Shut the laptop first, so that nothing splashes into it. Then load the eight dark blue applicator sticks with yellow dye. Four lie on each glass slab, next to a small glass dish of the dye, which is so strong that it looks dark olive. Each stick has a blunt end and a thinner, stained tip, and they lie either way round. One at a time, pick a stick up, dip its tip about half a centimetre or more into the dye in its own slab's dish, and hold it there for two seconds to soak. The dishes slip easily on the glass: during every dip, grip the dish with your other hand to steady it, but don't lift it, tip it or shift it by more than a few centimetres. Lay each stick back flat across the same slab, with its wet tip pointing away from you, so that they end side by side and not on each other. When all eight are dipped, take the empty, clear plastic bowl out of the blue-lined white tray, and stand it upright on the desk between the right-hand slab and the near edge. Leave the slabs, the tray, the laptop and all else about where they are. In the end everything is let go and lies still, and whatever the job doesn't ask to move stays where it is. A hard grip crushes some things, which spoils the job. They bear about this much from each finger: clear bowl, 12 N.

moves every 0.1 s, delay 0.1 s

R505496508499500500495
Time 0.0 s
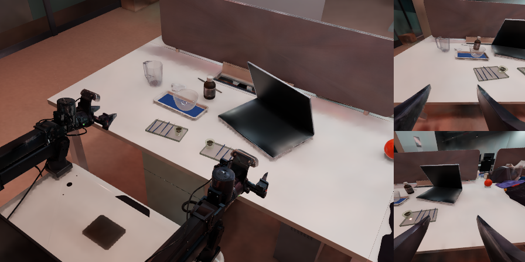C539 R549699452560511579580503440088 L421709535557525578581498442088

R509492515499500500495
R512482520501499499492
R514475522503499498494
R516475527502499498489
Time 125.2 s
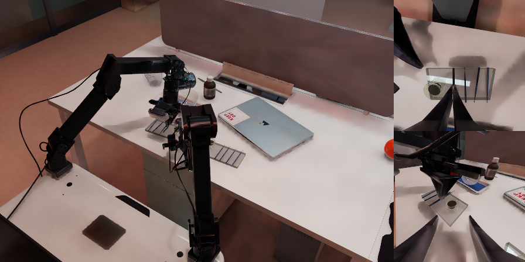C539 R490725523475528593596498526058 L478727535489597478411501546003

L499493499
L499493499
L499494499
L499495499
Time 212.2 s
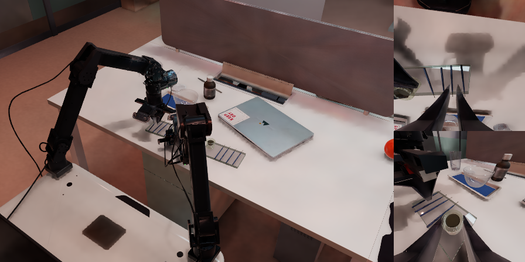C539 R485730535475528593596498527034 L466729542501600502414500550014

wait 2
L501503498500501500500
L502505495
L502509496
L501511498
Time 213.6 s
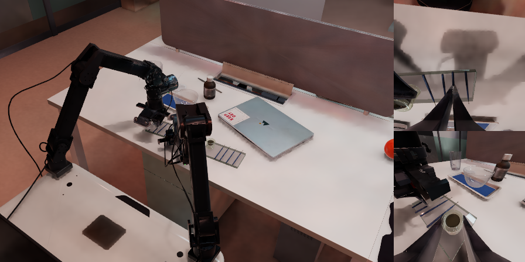C539 R485730535475528593596498527034 L467733541502600502414501551002

L498505500
L499505500
L499505500
L499504500
L499492500
L499479500
L505469497489488496498
L510463494479477491498
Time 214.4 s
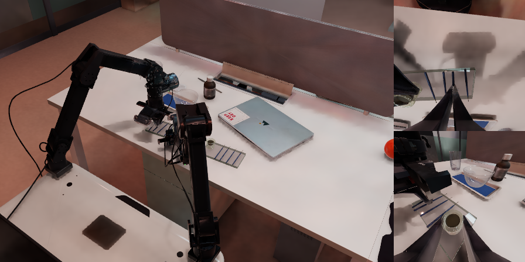C539 R485730535475528593596498527034 L468730541502600499413502550002

L514466490470467487498
L515471487465463487498
L519473486463462486498
L521473487462461485498
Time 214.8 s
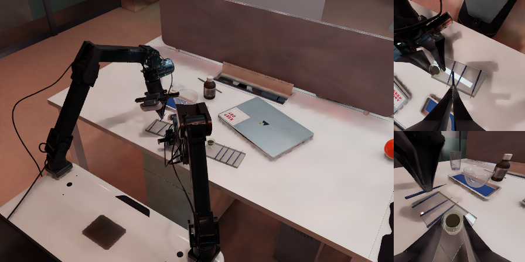C539 R485730535475528593596498527034 L473719539524592470404527506002

L522476488464462485498
L522478490466463485498
L523479493470467485498
L522481497473471486498
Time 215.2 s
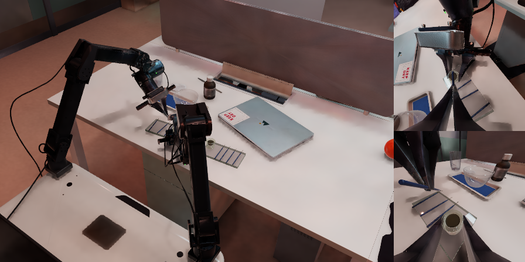C539 R485730535475528593596498527034 L479714535557568453420531448002

L518484499478475488498
L516485500481479489498
L515485501484482489498
L514485500485484490498
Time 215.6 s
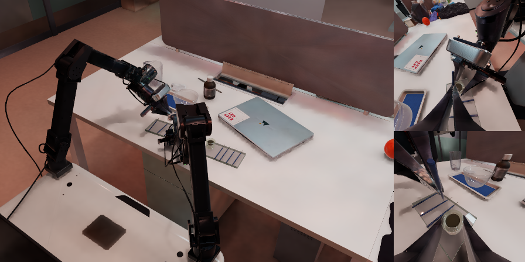C539 R485730535475528593596498527034 L483714534578548459445520419002

L513485500486485490498
L512485500487485491498
L512485500487485491498
L512486502488485491498
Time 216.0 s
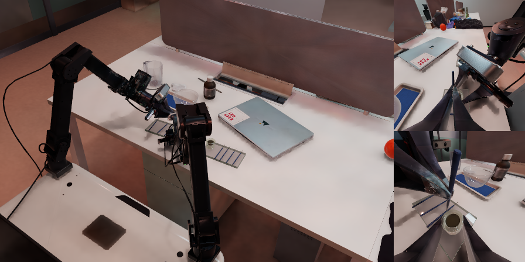C539 R485730535475528593596498527034 L486713533588535468464507407002

L509487504493490493498
L506488505498495496498
L503492504
L502494502
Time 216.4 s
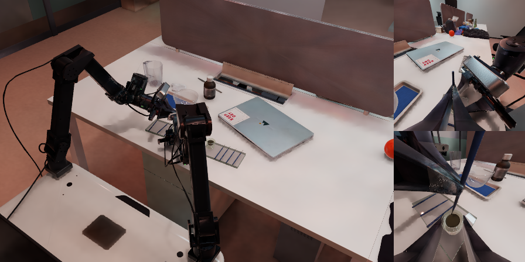C539 R485730535475528593596498527034 L489711533593527475474499403002

L502494502
L502494502
L502494502
L501494501
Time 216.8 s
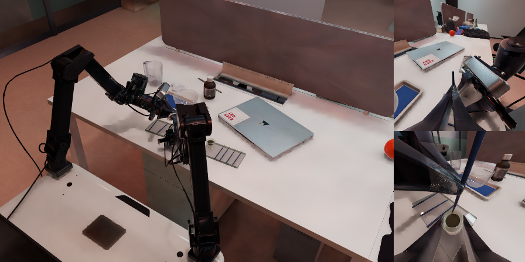C539 R485730535475528593596498527034 L489711533593527476475499403002

L501496501
L500498500
hold
hold
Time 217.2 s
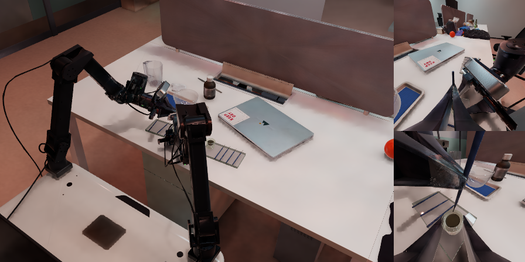C539 R485730535475528593596498527034 L489710534593526476475501403002

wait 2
L500507498
L500514495
L500517495
L500515497
L500513500
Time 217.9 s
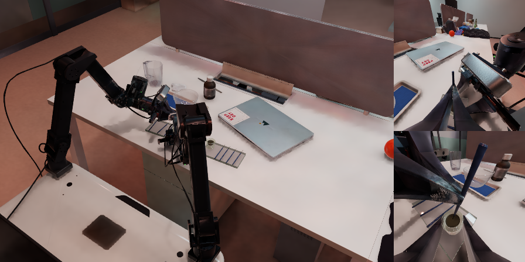C539 R485730535475528593596498527034 L489714532593526476475501403002

L499513500
L499510500
L499505500
L499503500
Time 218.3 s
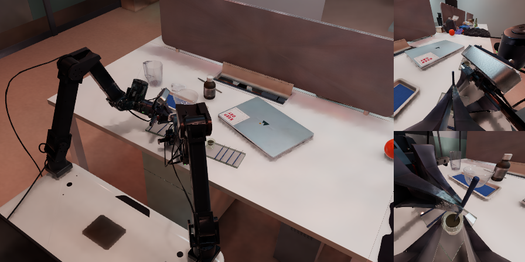C539 R485730535475528593596498527034 L489717532594526476475501403002

L499503500
L499504500
L499503500
L499503500
hold
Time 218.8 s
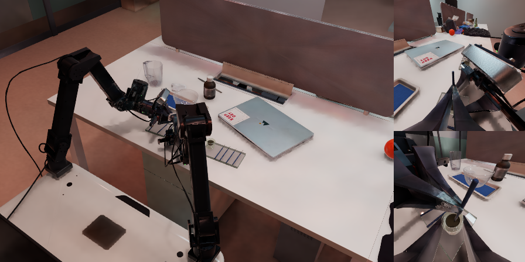C539 R485730535475528593596498527034 L489717532594526476475501403003

hold
hold
hold
hold
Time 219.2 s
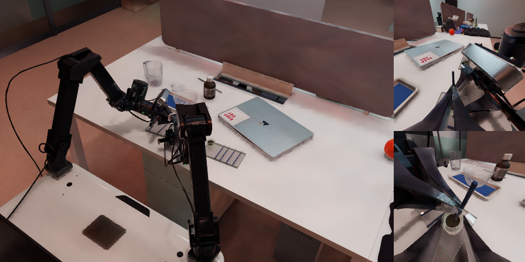C539 R485730535475528593596498527034 L489717532593526476475501403003

hold
hold
hold
hold
